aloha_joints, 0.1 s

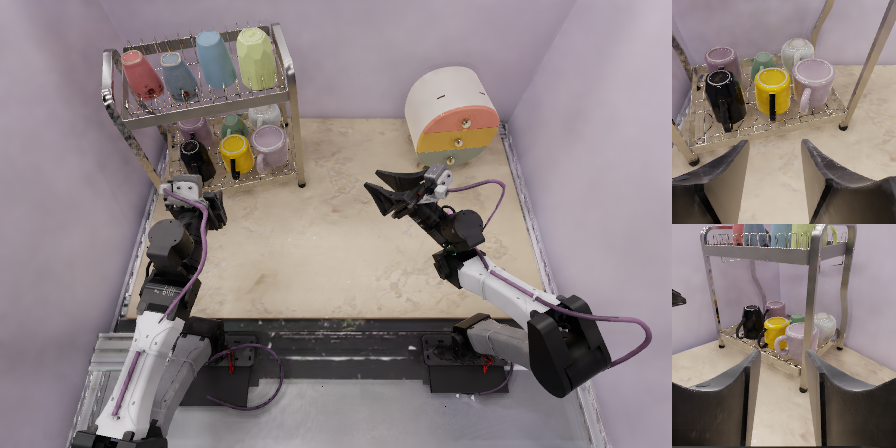R joints 27 64 28 61 -24 11, 291 -76 320, 57 73 36, 79 -61 -1, 36. L joints -9 31 34 -4 -9 0, 278 286 287, 100 0 -3, 0 -100 0, 43. Camera -169 15 954, 49 -1 -87, 0 -100 1
[-0.160, 0.539, 0.589, -0.076, -0.164, -0.007, 0.49, 0.465, 1.125, 0.485, 1.063, -0.412, 0.195, 0.41]

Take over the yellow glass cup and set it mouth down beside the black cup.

done
